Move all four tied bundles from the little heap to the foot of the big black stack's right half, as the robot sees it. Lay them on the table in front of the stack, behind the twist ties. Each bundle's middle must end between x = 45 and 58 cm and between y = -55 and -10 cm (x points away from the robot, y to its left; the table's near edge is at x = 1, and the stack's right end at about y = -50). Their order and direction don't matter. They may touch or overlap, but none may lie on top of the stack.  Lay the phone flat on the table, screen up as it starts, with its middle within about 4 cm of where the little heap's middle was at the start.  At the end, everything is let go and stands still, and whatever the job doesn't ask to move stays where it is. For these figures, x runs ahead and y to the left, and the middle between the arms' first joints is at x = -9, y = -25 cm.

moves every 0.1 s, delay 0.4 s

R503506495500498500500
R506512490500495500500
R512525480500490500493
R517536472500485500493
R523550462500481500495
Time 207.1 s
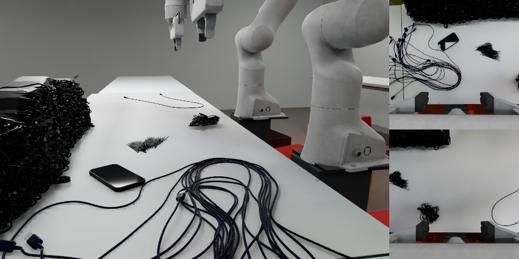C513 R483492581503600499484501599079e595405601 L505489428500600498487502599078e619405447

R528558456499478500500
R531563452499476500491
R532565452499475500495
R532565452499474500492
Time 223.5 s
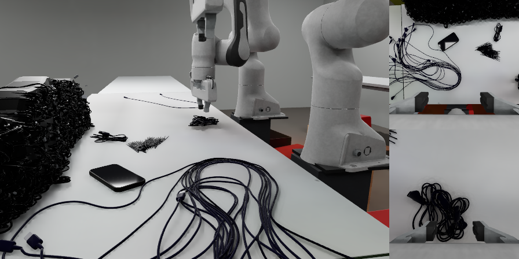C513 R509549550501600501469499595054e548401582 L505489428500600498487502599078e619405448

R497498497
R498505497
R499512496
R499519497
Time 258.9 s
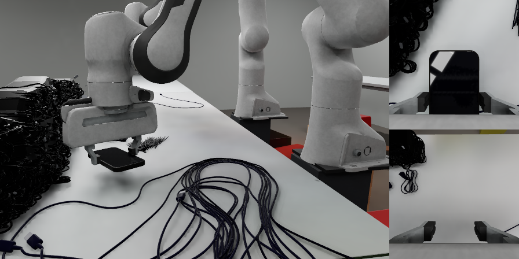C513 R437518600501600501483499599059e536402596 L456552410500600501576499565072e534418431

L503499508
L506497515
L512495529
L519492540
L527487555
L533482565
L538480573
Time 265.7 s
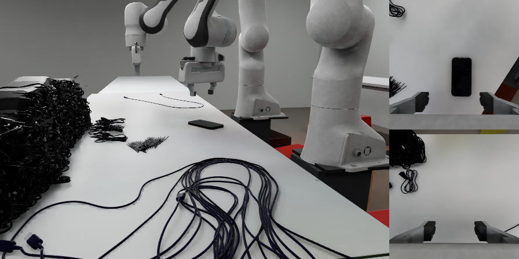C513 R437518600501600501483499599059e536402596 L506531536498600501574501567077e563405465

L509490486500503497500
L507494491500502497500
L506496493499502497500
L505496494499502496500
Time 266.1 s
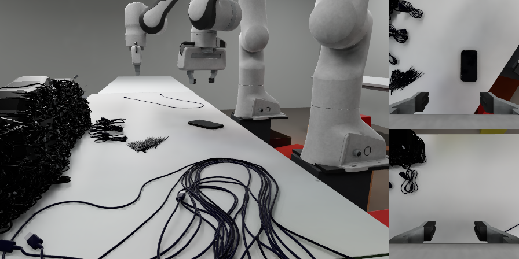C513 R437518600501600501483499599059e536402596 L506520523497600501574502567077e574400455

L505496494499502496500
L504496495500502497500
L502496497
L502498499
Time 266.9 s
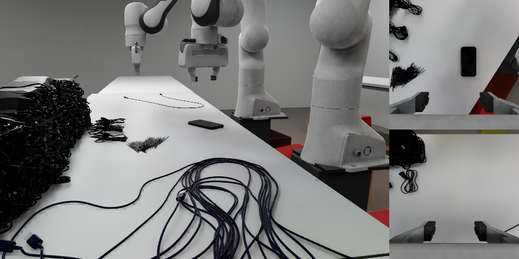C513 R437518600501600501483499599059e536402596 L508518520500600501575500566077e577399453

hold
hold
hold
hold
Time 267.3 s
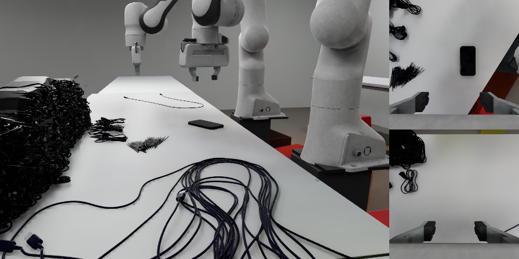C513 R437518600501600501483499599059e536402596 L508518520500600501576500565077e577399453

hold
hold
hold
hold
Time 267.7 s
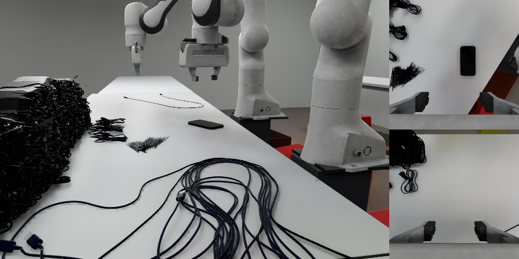C513 R437518600501600501483499599059e536402596 L508518520500600500576500565077e577399453

hold
hold
hold
hold
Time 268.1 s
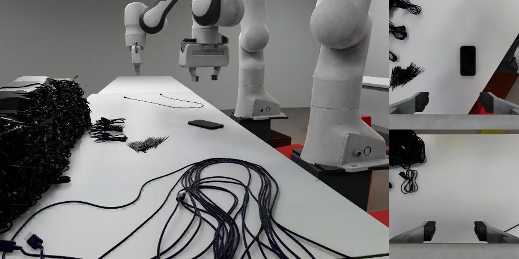C513 R437518600501600501483499599059e536402596 L508518520500600500576500565077e577399453

done
